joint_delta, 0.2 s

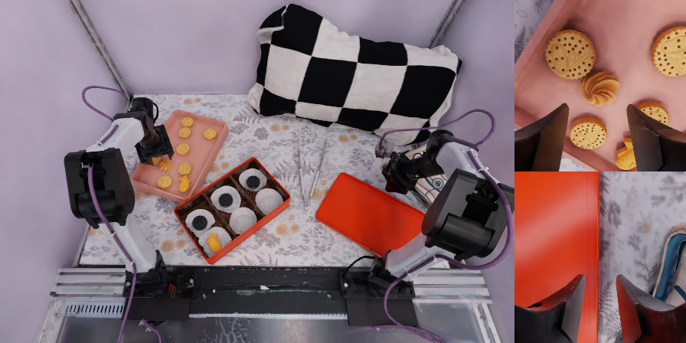R joints -27 95 64 -54 -30 -82, 290 -388 73, 28 42 -86, 84 -54 2, 34. L joints 6 108 79 -41 -5 -16, 394 359 70, 34 14 -93, 39 -92 0, 55. Camera -123 11 857, 51 2 -86, 1 -100 -2

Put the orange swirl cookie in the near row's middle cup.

R500500500500500500499 L499513471547500499499
